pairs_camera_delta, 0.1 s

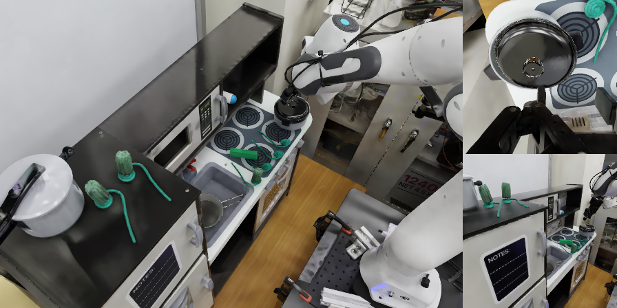R 190 -184 1137, -23 37 90, -72 56 -41, 56. Camera 964, 0 -59 -81

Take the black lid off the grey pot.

position x=+16 y=-4 z=+21 rotation rx=-1.8 ry=+3.5 rz=+1.7
